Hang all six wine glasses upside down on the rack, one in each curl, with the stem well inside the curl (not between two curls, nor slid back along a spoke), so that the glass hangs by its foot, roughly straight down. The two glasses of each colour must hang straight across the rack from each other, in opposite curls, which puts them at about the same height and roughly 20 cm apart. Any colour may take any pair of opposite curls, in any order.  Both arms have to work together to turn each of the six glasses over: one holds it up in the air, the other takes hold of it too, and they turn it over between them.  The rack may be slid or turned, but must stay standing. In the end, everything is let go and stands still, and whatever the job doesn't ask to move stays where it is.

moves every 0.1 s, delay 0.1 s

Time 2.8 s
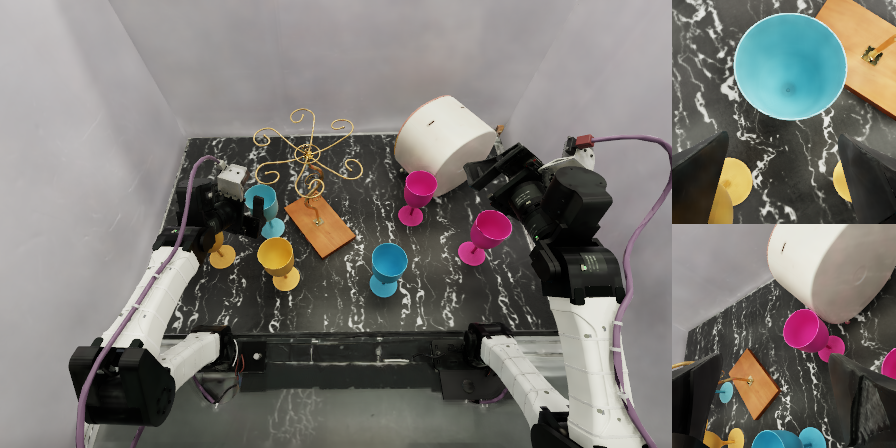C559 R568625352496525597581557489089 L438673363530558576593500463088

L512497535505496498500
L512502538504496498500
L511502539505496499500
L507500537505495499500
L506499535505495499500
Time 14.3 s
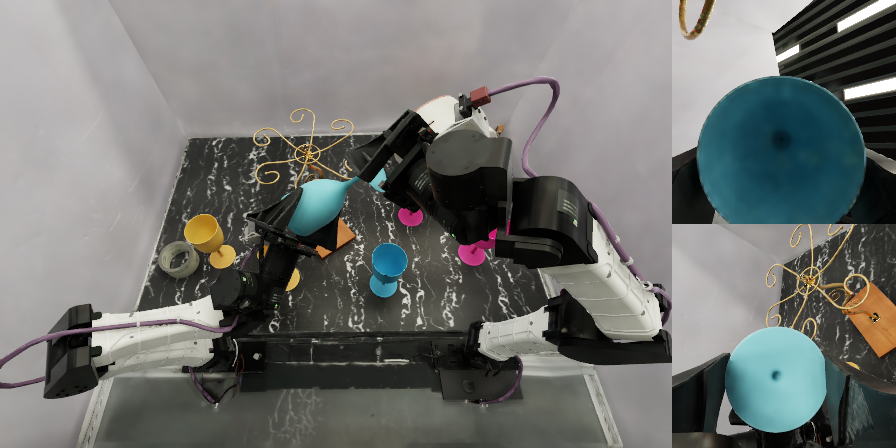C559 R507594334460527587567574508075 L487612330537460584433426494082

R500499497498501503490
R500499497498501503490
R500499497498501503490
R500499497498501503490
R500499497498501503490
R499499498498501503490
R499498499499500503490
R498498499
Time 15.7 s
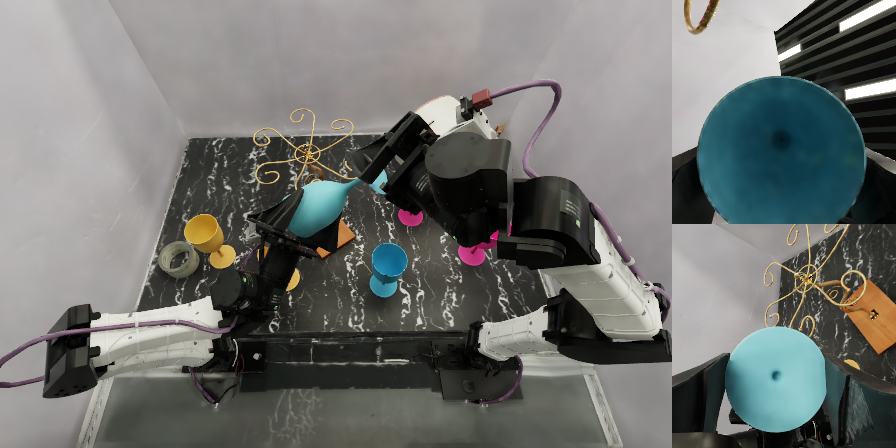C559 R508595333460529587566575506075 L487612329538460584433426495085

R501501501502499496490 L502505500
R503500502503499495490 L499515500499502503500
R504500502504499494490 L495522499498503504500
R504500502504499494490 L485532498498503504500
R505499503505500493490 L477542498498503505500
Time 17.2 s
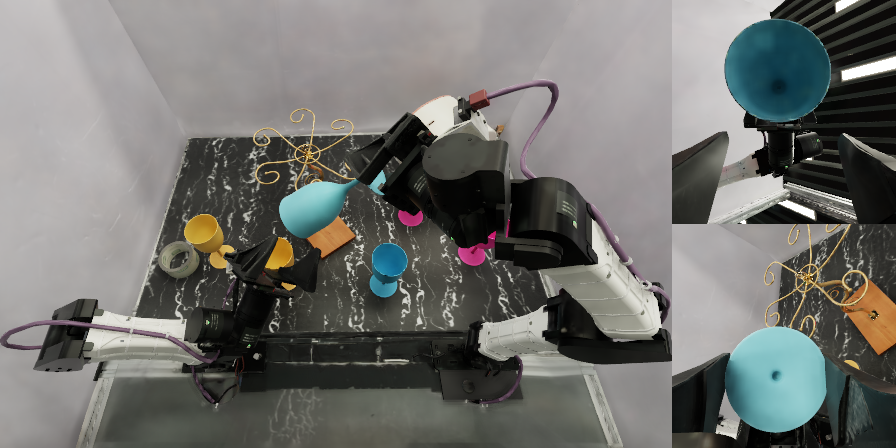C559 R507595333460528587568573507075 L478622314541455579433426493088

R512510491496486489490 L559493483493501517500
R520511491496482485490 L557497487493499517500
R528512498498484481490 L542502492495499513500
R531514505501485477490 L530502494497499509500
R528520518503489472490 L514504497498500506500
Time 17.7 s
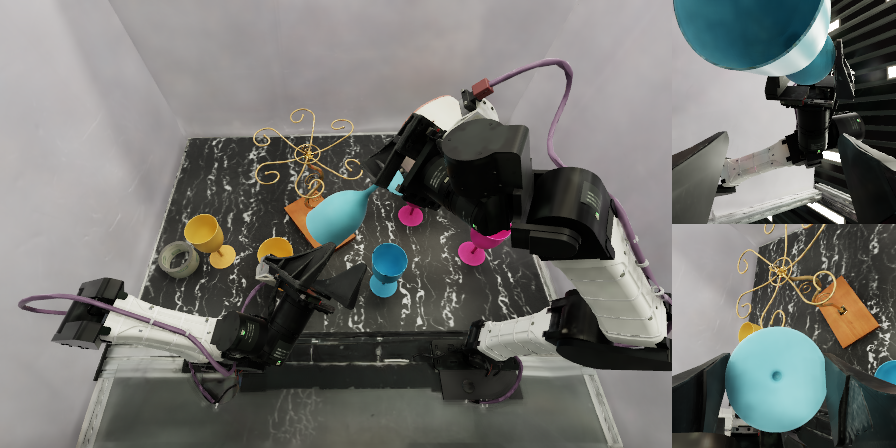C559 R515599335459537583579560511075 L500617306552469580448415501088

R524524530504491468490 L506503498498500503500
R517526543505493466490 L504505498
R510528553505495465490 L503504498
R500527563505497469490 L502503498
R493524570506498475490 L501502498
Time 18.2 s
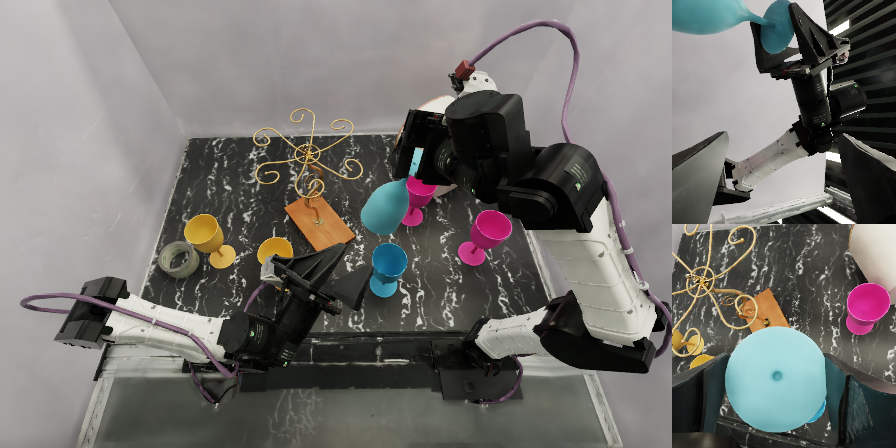C559 R528608349476548585596523514075 L502618305552472580451413501088

R484519574508500484490 L501502499
R478515575510501491490
R469515565510500496490
R463516557510500498490
R464515539507499500490
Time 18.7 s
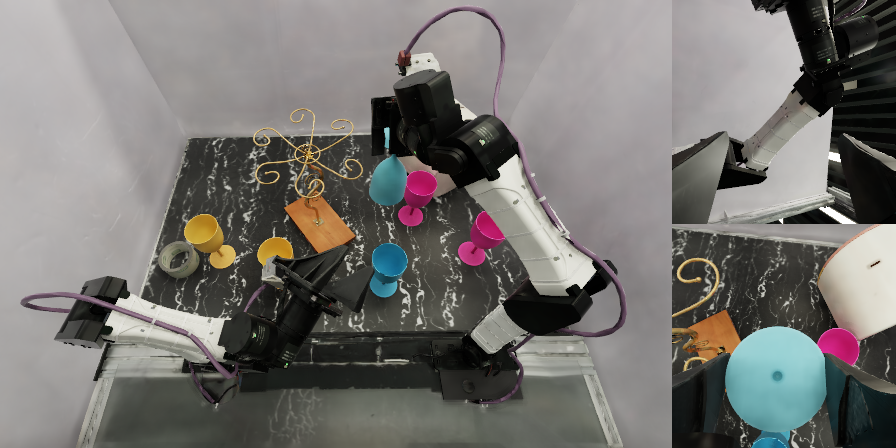C559 R523618374488547587599500513075 L502618305553473580452412502088

R467513525505499501490
R472508509503498502490
R473504499502497502490
R480503499501498502490
R486503501
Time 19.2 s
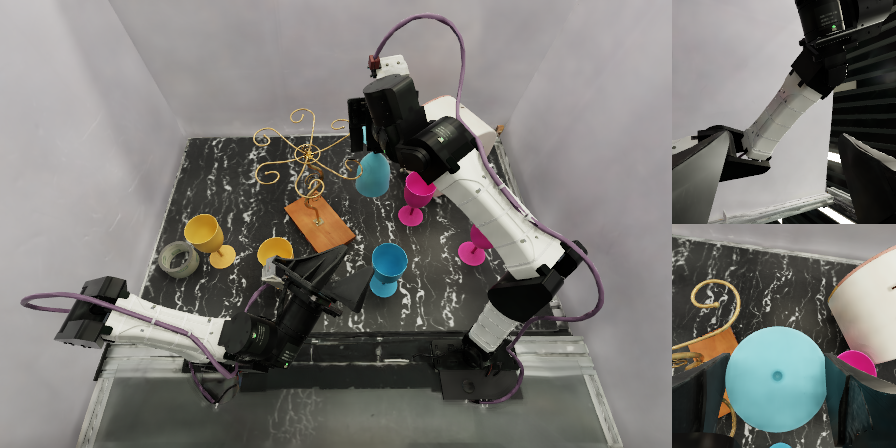C559 R515622380488544589599497514075 L502618305553473580452412502088

R491503504501500503490
R492501504501500503490
R492500504501500504490
R492500503501500504490
R493501503501499503490
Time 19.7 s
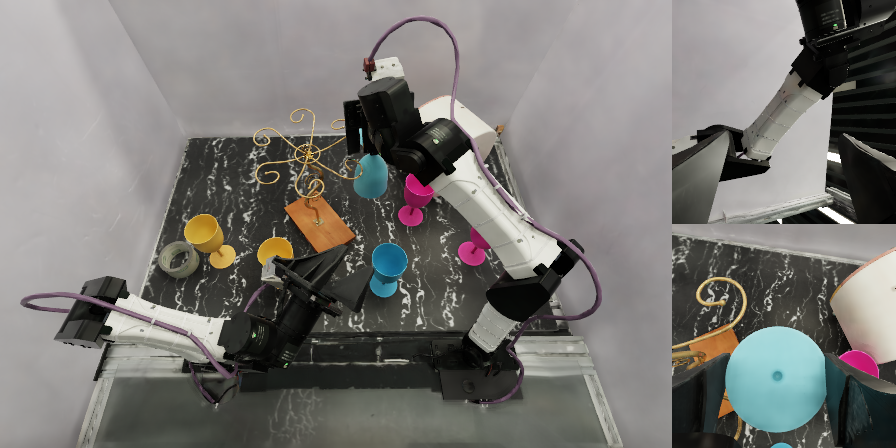C559 R514623379488544589599496515075 L502618305553473580452413502088

R493502502
R495503502
R496504500
R497504500
R498503499
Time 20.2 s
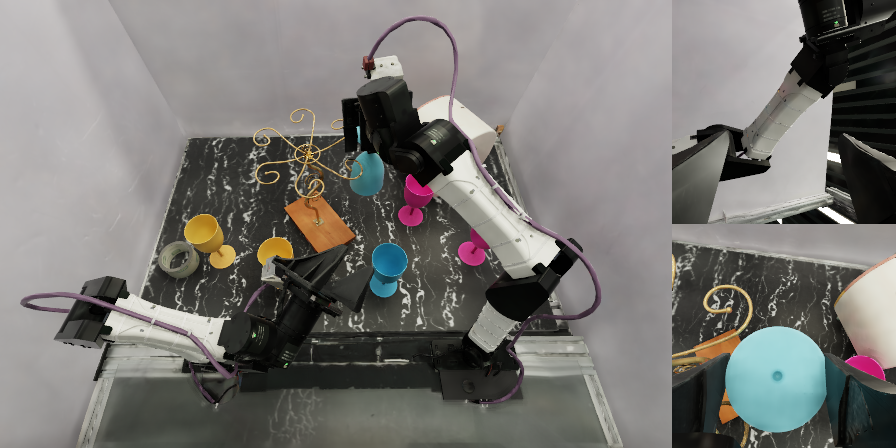C559 R512622380487542590599498515075 L502618305553473580452413502088

R499502499
hold
hold
hold
hold
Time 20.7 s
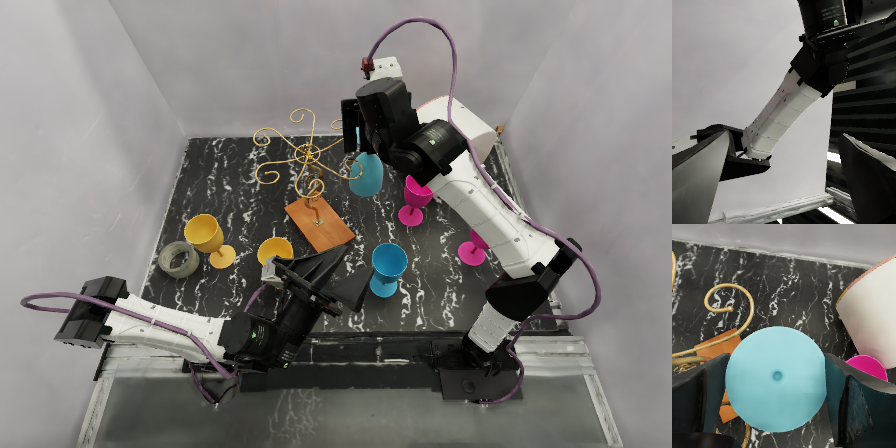C559 R512623380487543589599499515075 L502618305553473580452413502088

hold
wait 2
R499502497499501500490
R498503495498502500490
R491505490497502500490
R485506487497502499490
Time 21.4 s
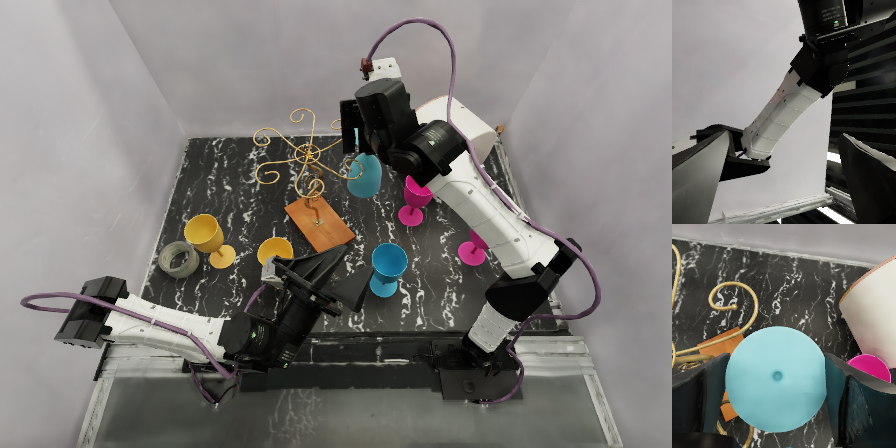C559 R511623380486544589599500516075 L502618305553473580451413502088

R482503491498502499490
R482498496
R486494500501504499490
R488493500501504499490
R488494496501504499490
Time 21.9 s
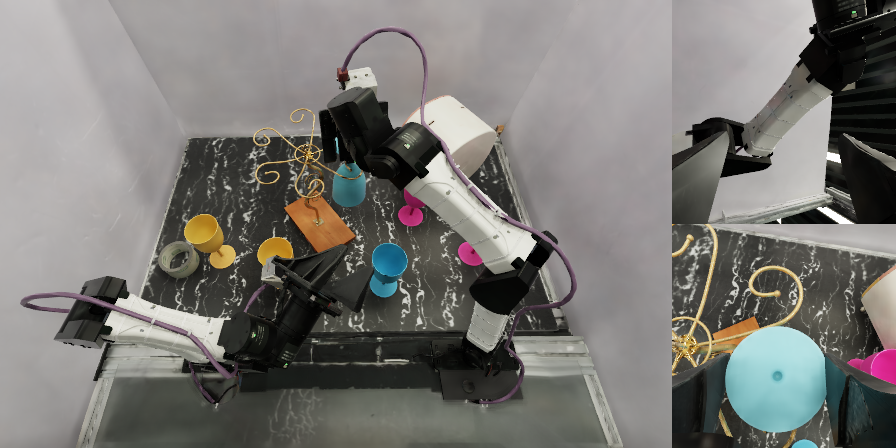C559 R500626377483547587598500519075 L502618305553473580451413502088

R489494492501504499490
R493492487502505499490
R497489483502505500490
R505489478502505500490
R512490476502505500490
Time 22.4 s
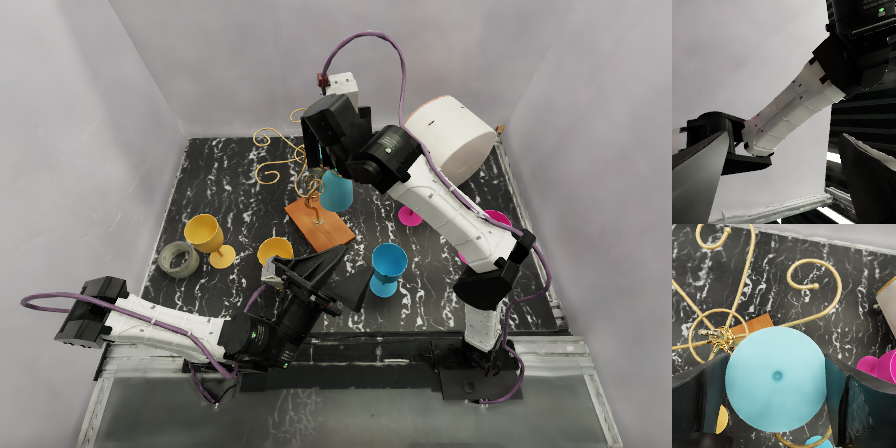C559 R493626372482547586598500520075 L502618305553473580451413502088

R517490478502505500490
R522486480503505501490
R525479483504505503490
R525480484504504503490
R523482487504504503490
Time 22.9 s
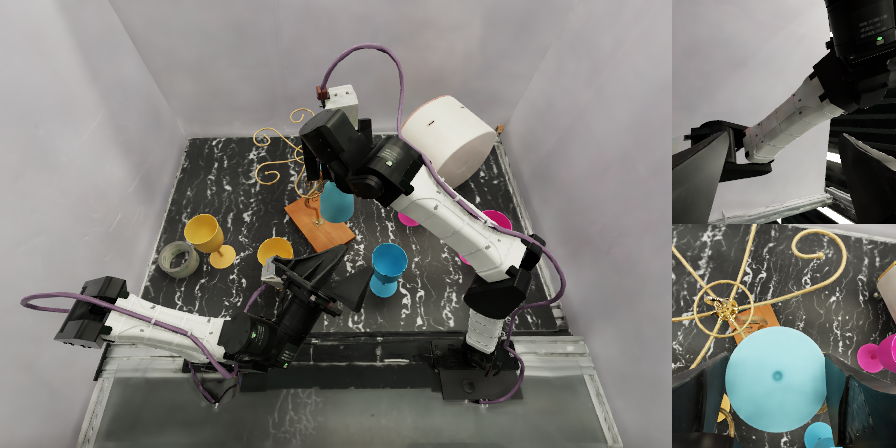C559 R494627366483548586598500519075 L502618305553473580451413502088

R522484489504504502490
R523485494504504502490
R524485498504504502490
R524485501504504502490
R523484502504503502490
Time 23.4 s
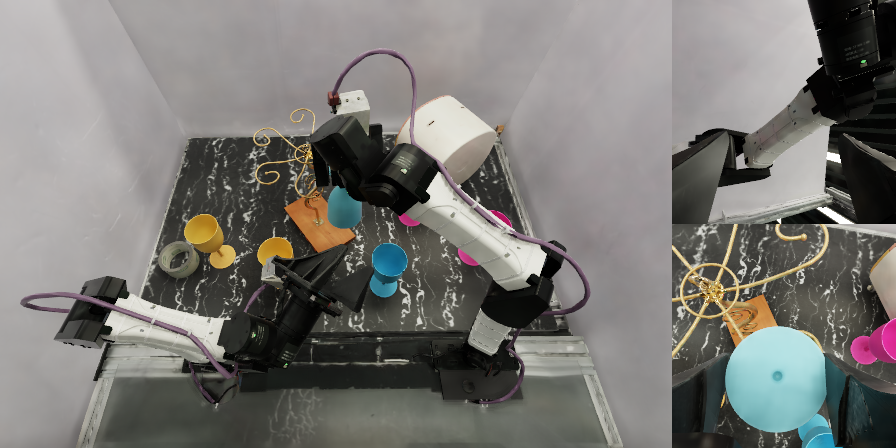C559 R498627362484549586598499519075 L502618305553473580451413502088

R522484505504502501490
R520485507504502501490
R514486511503502501490
R509488513503501501490
R506488513503501501490
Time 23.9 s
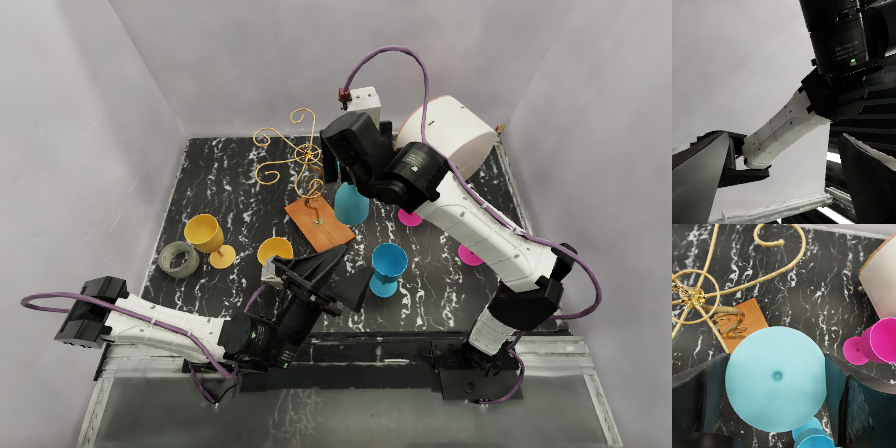C559 R503626364486548587599499516075 L502618305553473580451413502088

R503487514503501501490
R501490510503501500490
R501493506502502499490
R502495503
R503494503
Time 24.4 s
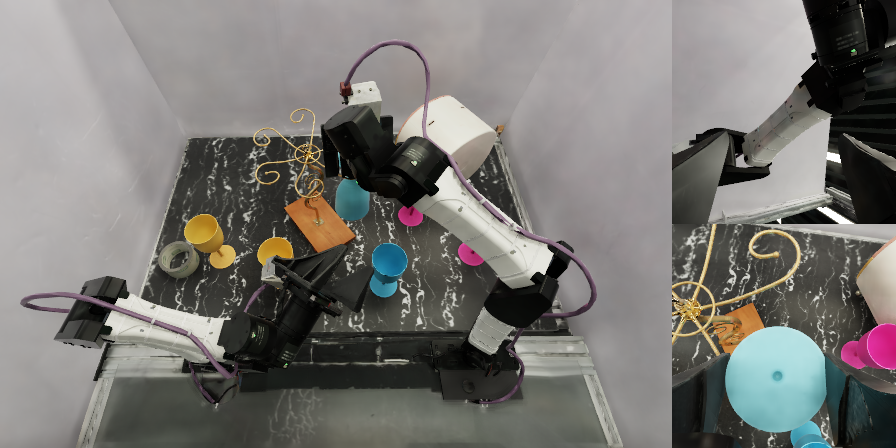C559 R503626367487548587599499516075 L502618305553473580451413502088

R504493503
R505492503
R505492502
R505492502
R505493502
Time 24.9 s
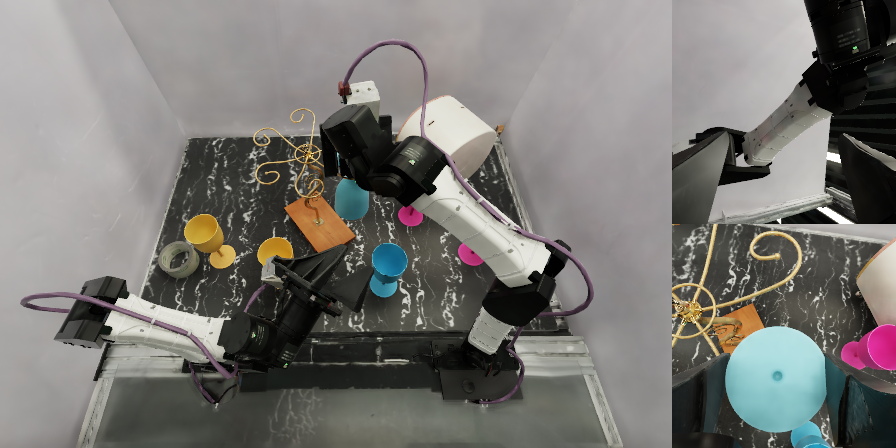C559 R503626367487547587599499516075 L502618305553473580451413502088

R505495501
R504498501
R503501501
R502502501
R501501501
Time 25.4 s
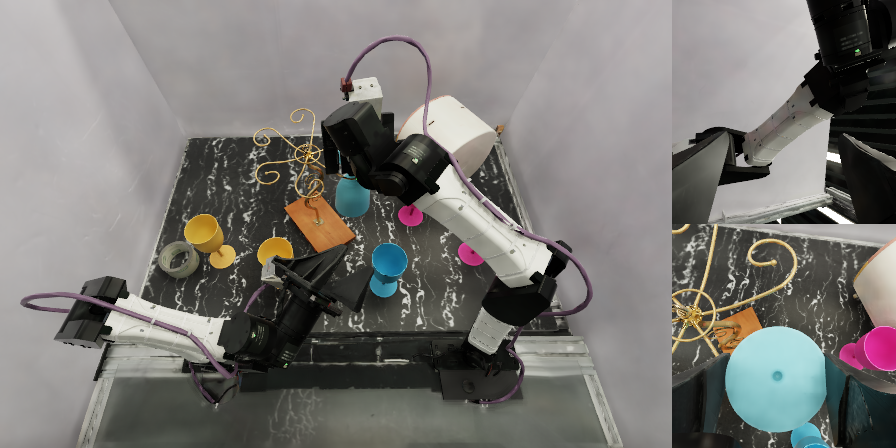C559 R503624367488546588599499514075 L502618305553473580451413502088

hold
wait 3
R500499500502499502490
R501497501505499503490
R501503501505499503490
R503505499505499504490
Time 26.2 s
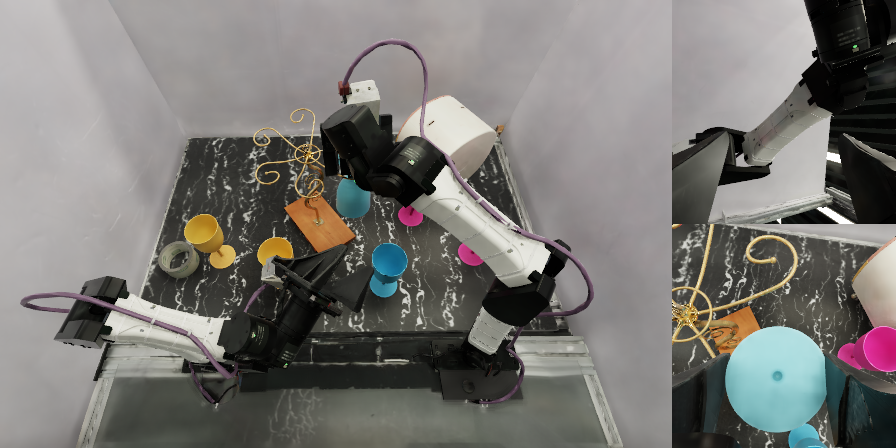C559 R503627368489547588599497515075 L502618305553473580451413502088

R505500498505499504490
R506499497504500504490
R503497498502500503490
R500499499
R500499499500500502515
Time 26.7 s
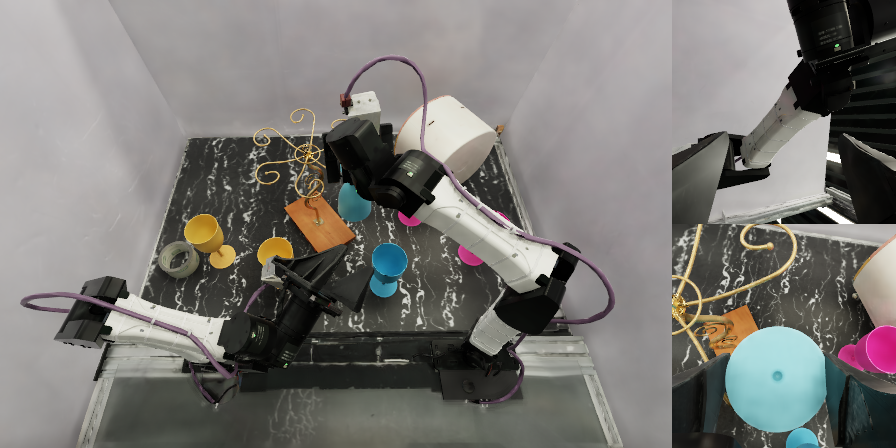C559 R504630368488545589599497515075 L502618305553473580451413502088

R500499499500500502515
R500499499500500502514
hold
hold
hold
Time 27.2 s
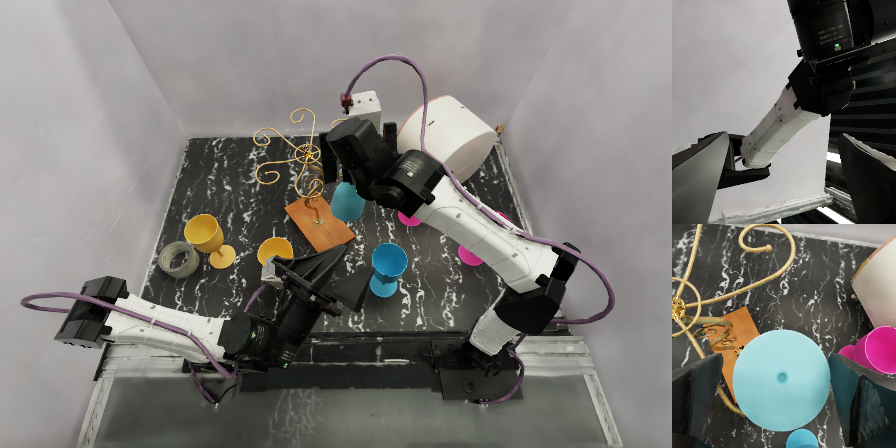C559 R504630368488544589599497515088 L502618305553473580451413502088

hold
hold
hold
R501496497499499499500
R504493496497499497500
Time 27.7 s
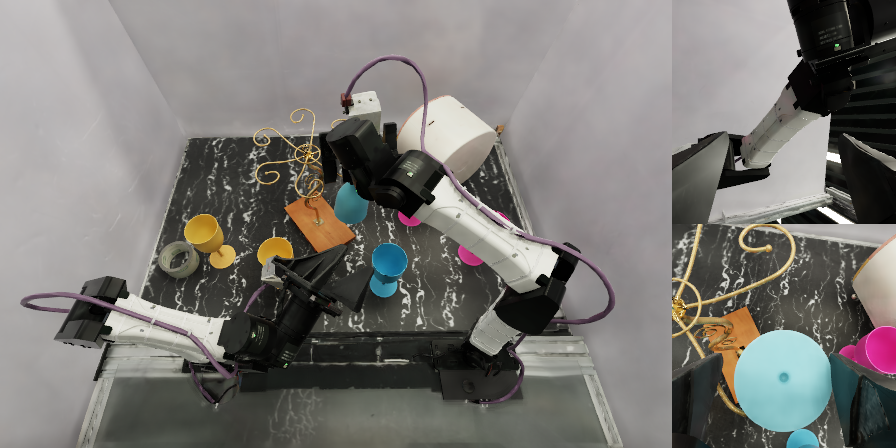C559 R504630368488544589599497515088 L502618305553473580451413502088

R503483498497499498500
R502474501497499500500
R508480508497500506500
R517493513495501510500
R532508520492504511500
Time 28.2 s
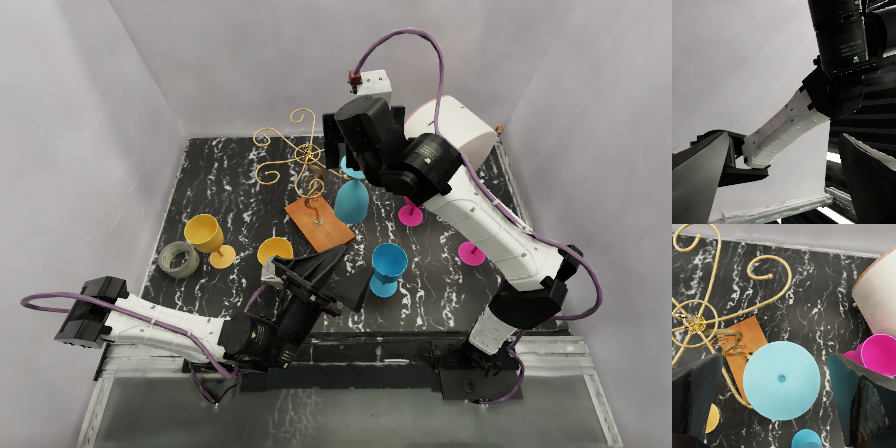C559 R506620369485543589599503515088 L502618305553473580451413502088

R542510524491506513500
R549515522491508514500
R551523518490508514500
R549539509488508510500
R545548503487508508500
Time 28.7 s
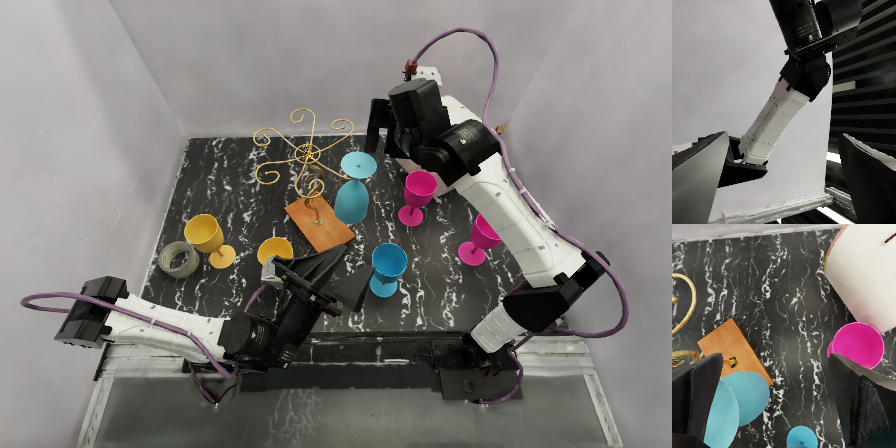C559 R527628378493553585599515499088 L502618305553473580451413502088

R536556495488511504500
R531560491490513501500
R522561488494515496500
R519561488497517492500
R514553495502517488500
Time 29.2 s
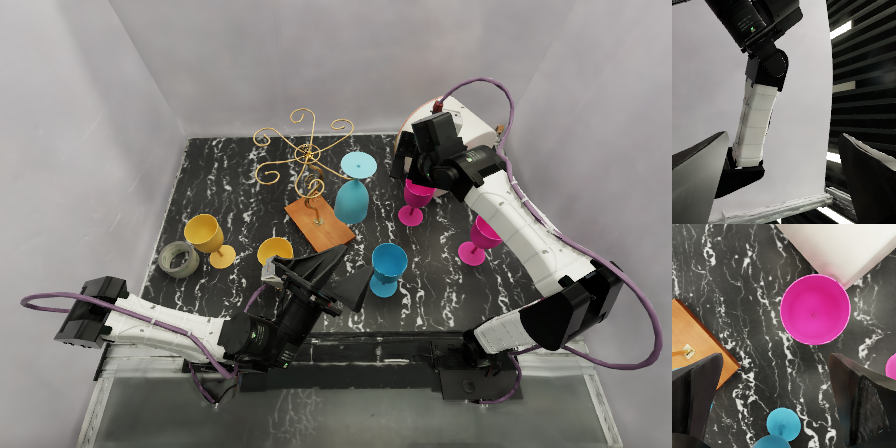C559 R543654374505568573597513481088 L502618305553473580451413502088

R510547501504516487500
R506532505505512489500
R505524507503509491500
R504516507502506493500
R503510505501504494500
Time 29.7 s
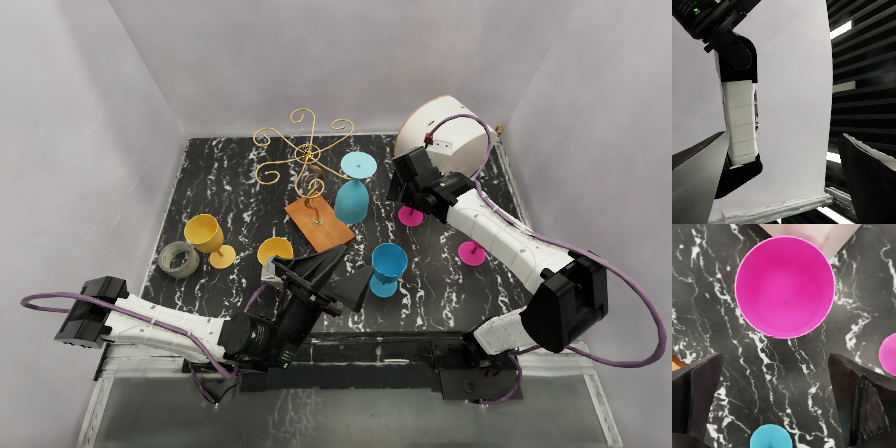C559 R545670371521567571595503469088 L502618305553473580451413502088

R502507503501503495500
R501505503500502495500
R501506502500502496500
R502506502499502495500
R501505502500502496500
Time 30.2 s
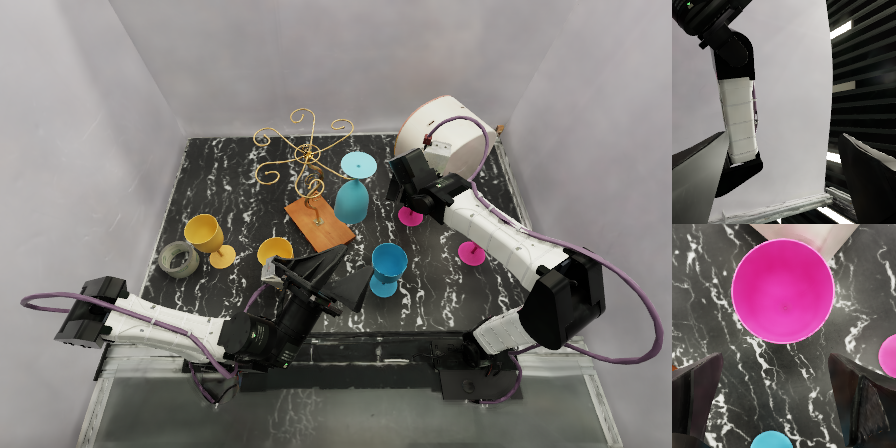C559 R546671372524566571594502467088 L502618305553473580451413502088

R501503501
hold
R501498500
hold
hold
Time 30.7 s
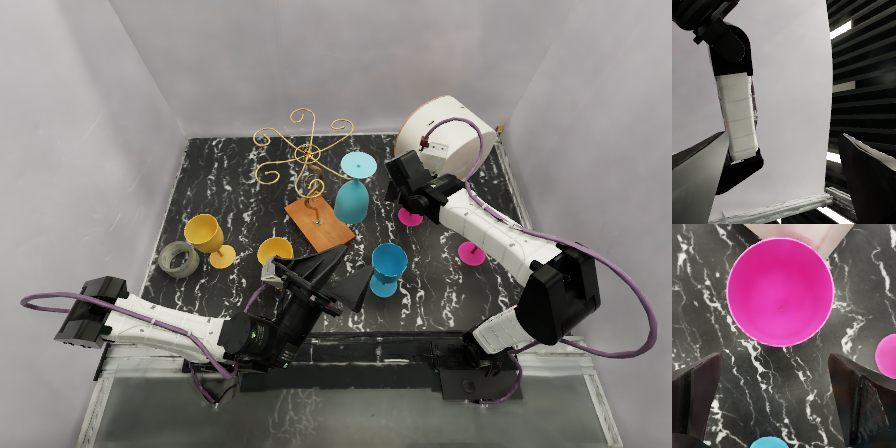C559 R546673372527565571594498465088 L502618305553473580451413502088

hold
R500504506499498501500
R501508512499497502500
R504516520500496502500
R506523526499496502500
R508529527498496501500
R506528527498495501500
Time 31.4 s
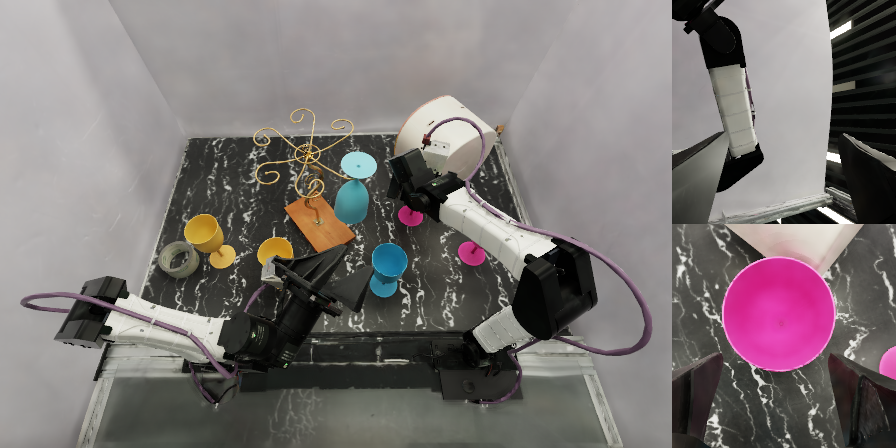C559 R548676377528564572593499464088 L502618305553473580451413502088

R505526524498495501500
R505523522498496502500
R504520518498496501500
R504519513497497501500
R499511507499497501500
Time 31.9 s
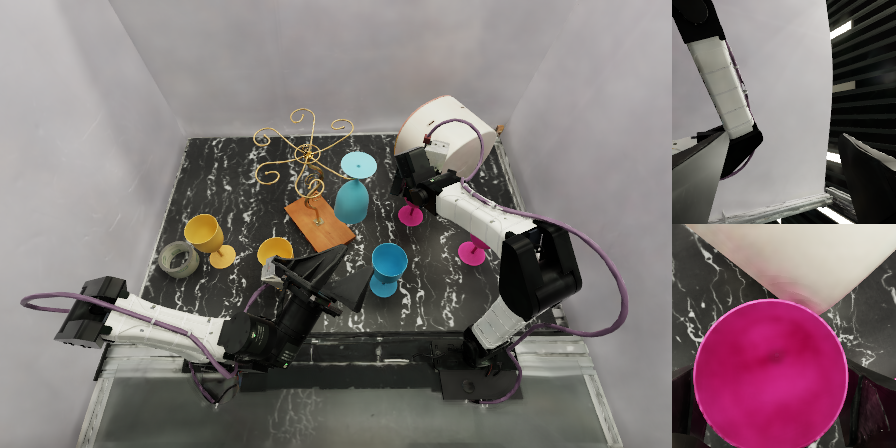C559 R552684385528565570593498464088 L502618305553473580451413502088

R496503503
R496501501500498502485
R496501500500498501485
R497501501500498501489
R498501501499498501495
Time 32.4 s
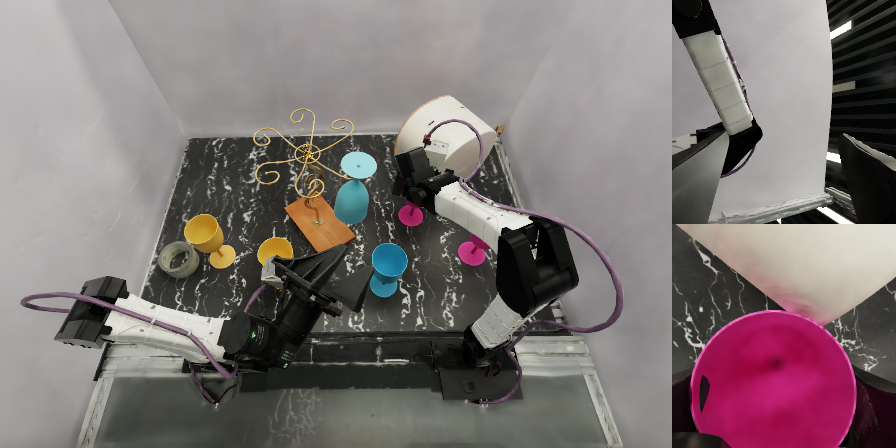C559 R552685386529565571593498464079 L502618305553473580451413502088

R498501501499498501495
R498501501499498501495
R498501501499498501505
R497501501
R499496498498499501500
R500491495497500501500
R499479488498503502500
R497467481500506503500
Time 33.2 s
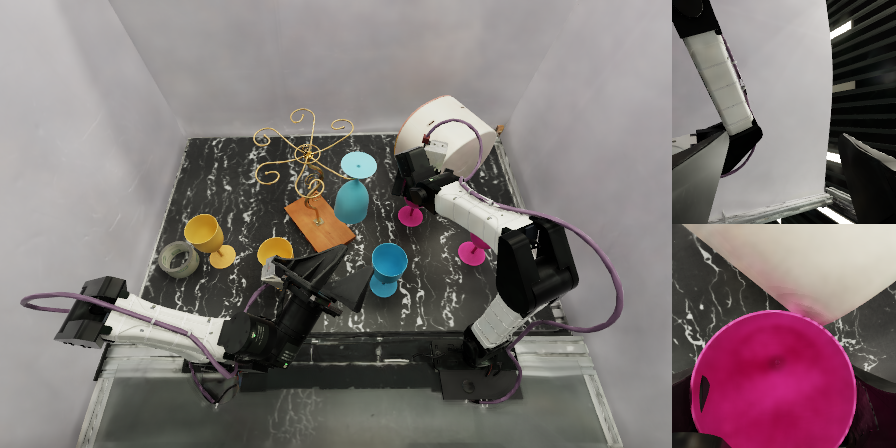C559 R552685386528566570594497465079 L502618305553473580451413502088

R494449468505510504500
R492433456510514505500
R495420447514513502500
R501416443515512499500
R508422441512507500500
